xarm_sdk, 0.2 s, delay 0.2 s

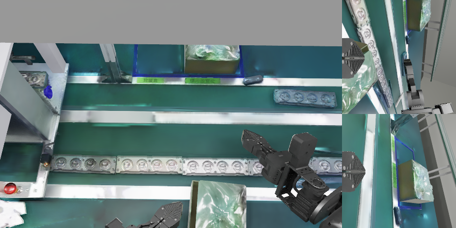R 460 -250 131, 75 40 -52, 28 -91 -30, 0. L 258 -56 129, 65 -67 -35, -62 -74 27, 0. Camera 144 -40 960, 42 1 -91, 1 -100 0
right.set_servo_cartesian([459.8, -250.0, 130.8, -149.9, -53.2, -7.6])
right.set_gripper_position(0)
left.set_servo_cartesian([258.5, -56.2, 128.9, 142.5, -63.6, -5.5])
left.set_gripper_position(0)

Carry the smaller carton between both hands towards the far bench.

right.set_servo_cartesian([403.8, -258.6, 125.8, -146.8, -51.4, -7.4])
left.set_servo_cartesian([259.4, -56.1, 129.5, 142.6, -64.1, -5.6])
